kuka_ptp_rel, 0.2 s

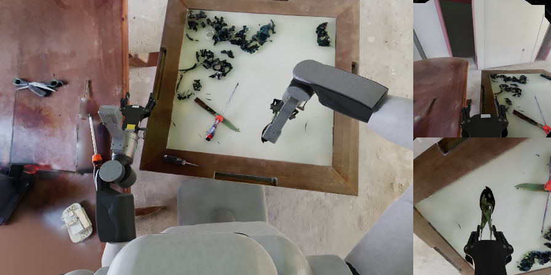R joints 85 50 -114 -92 -8 -8 62, 404 -237 58, 2 0 -100, 60 80 1, 36. L joints 23 9 -2 -120 -7 24 -7, 461 225 174, 95 -13 -29, -14 -99 -1, 70. Camera 161 -20 893, 21 5 -98, -6 -100 -7

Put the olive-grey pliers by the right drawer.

R: PTP_REL {A1 -1.35, A2 -0.66, A3 2.18, A4 8.28, A5 7.16, A6 8.15, A7 1.28}
R: GRIP(0.0)
